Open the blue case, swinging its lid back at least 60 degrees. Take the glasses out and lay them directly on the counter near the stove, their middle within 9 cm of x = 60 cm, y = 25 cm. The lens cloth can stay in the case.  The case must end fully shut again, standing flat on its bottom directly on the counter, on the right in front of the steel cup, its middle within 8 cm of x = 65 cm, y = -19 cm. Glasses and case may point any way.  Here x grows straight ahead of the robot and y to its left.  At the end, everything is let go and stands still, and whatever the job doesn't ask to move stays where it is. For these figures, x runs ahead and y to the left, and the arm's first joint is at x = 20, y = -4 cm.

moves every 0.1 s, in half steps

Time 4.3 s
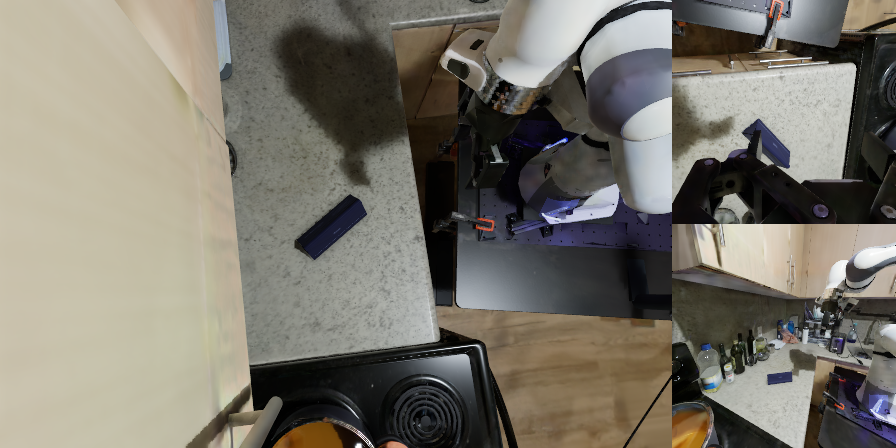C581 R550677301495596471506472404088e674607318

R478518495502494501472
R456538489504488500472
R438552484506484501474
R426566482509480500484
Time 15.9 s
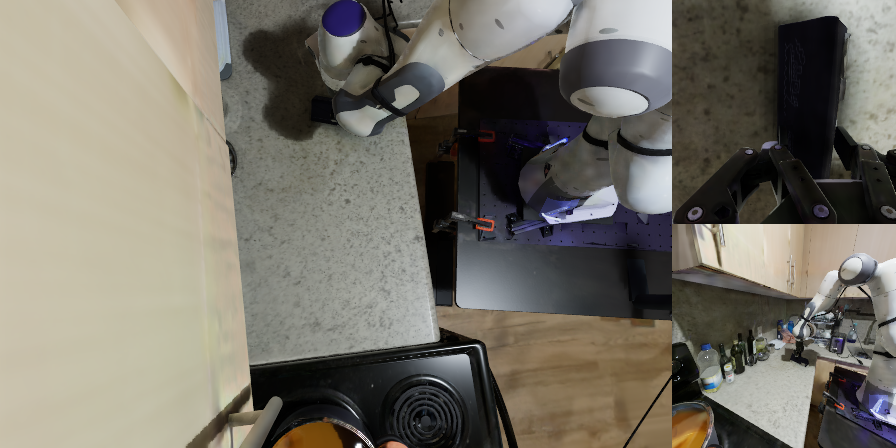C581 R502752358501600501480501402046e573603320

R491494495
R498490495
R503490495
R506490497
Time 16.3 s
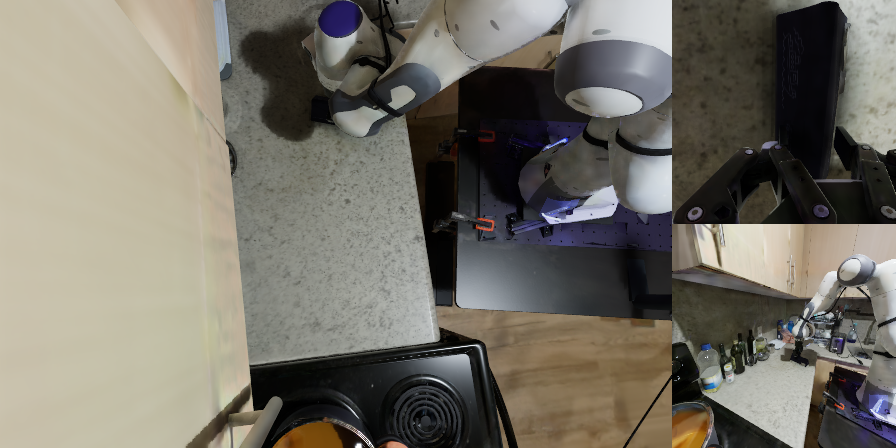C581 R501752358500600501480501402046e573604321

R507492495
R507492495
R515484494487500502500
R522478494475500504500
R531474494465498506500
R535470499461498508500
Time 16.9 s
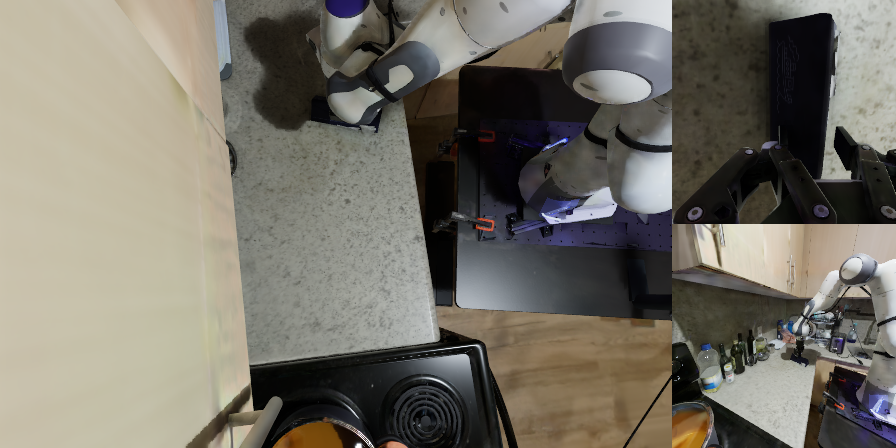C581 R502751357498599489479489403046e575603324

R526476498472496505500
R516484495483496502500
R508492489493496501500
R501498485
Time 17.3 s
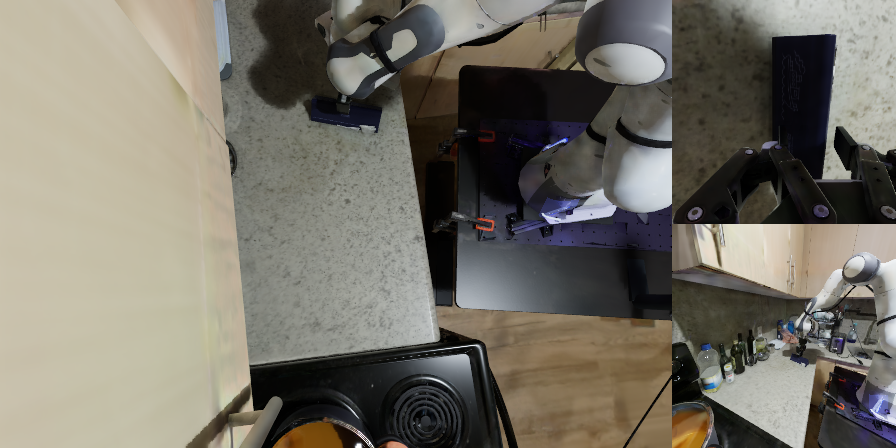C581 R505748358496598480480480404046e578601327

R502500488
R505500491
R506500497
R505500498
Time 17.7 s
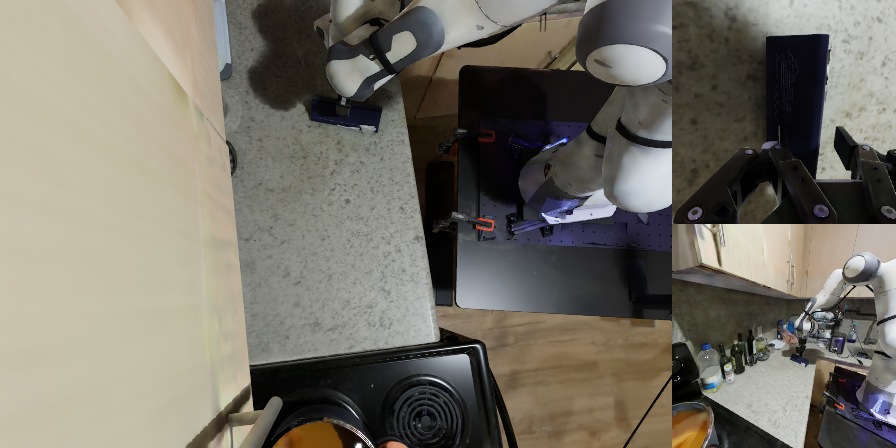C581 R505748357496598480481479404046e578601327

R504500500
hold
hold
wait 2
R502500501500500500460
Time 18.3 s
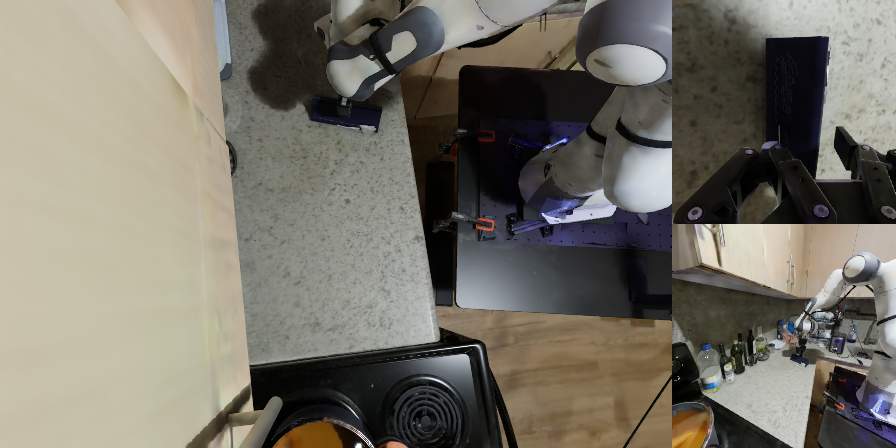C581 R505748357496598479481479404044e578601327

R502498501500500500460
R500498500500500500460
R500498500500500500467
R501500498500500500476
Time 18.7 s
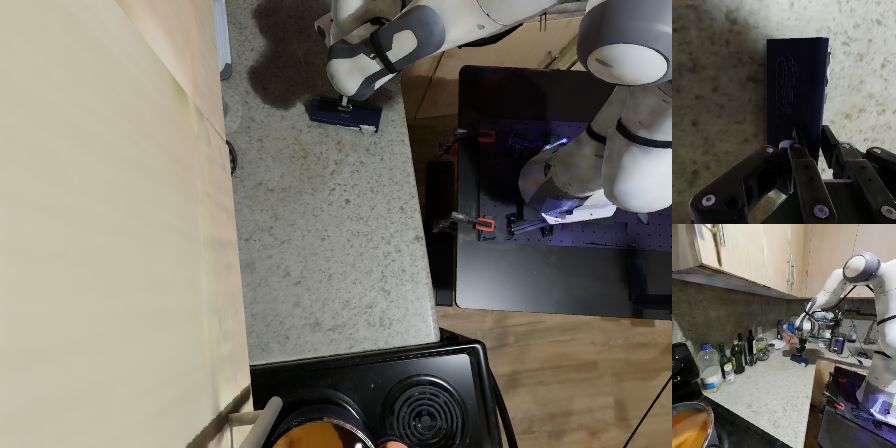C581 R505748357496598479481479404020e579601327

R501502498500500500480
R501502498500500500480
R501502498500500500481
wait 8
R502490505485500503490
R502478513469500506490
R503476520455500507490
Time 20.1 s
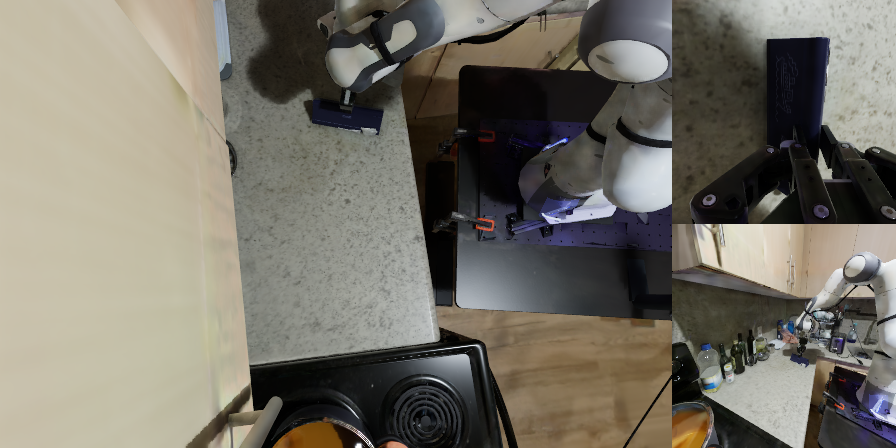C581 R506747356495597475481474405019e579601328

R499476531449500511490
R489482540448500512482
R483492543448500512483
R479502543448500512483
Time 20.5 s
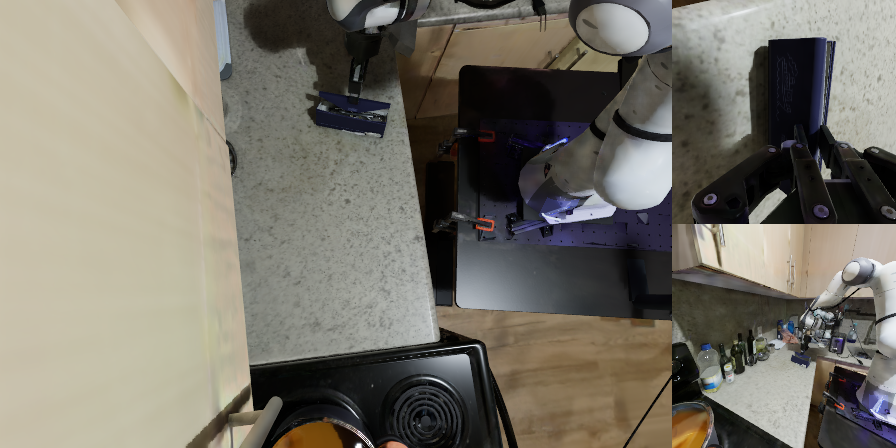C581 R509742359489584448483446417017e580603336

R477510542446498511490
R476516544446498511490
R478520545446498511490
R477524547446500511490
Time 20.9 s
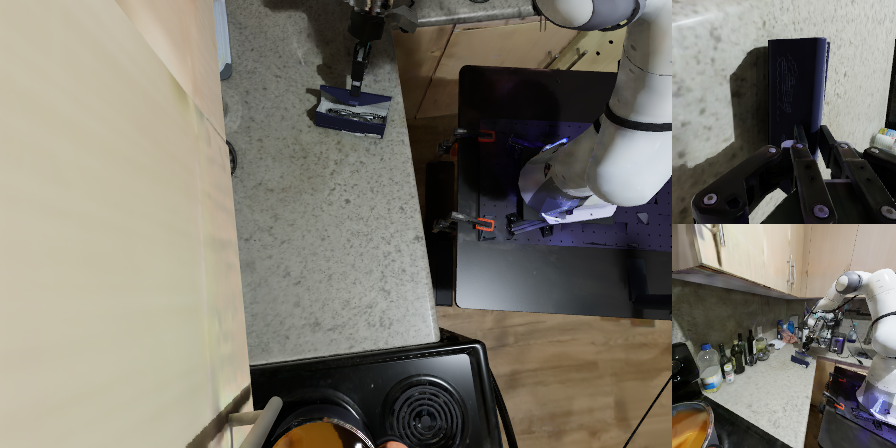C581 R510741362486569429486428432017e577610346

R478526545444500510490
R478528540457500508490
R478530536467498507490
R480524528482498504520
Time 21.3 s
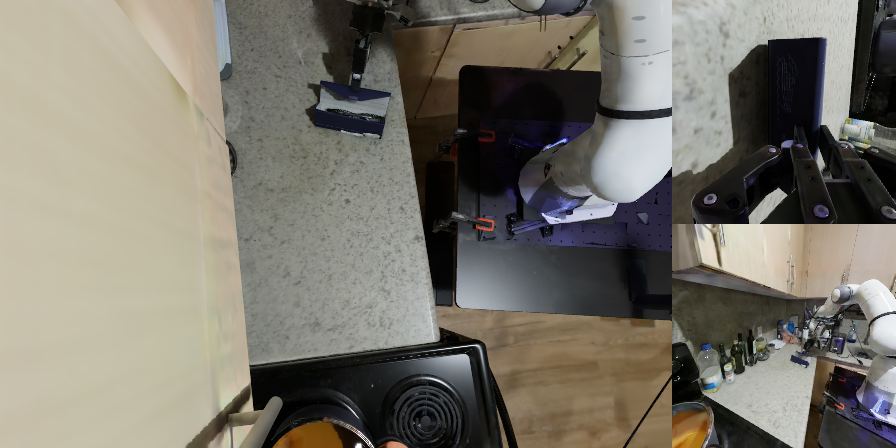C581 R510744366483550415490413451017e573622359

R480514521490498501520
R480506519495498502519
R484502516496500500512
R489504519
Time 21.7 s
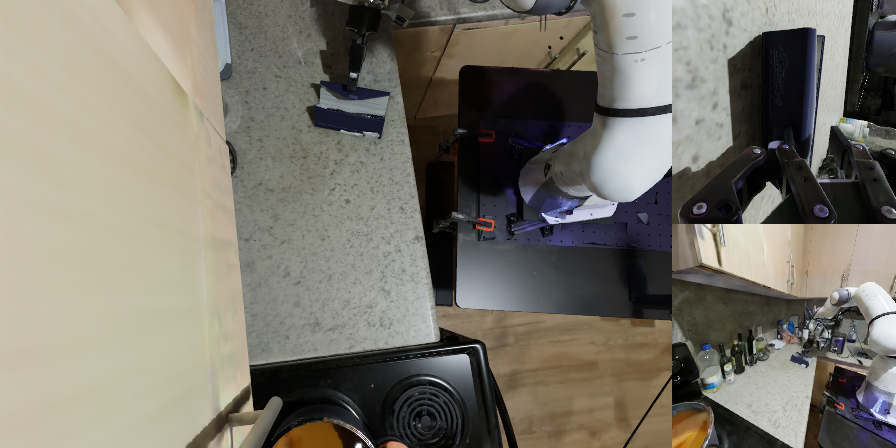C581 R508744366483548414492412453037e572625360

R495508518
R499510515
R500508509
R501504503
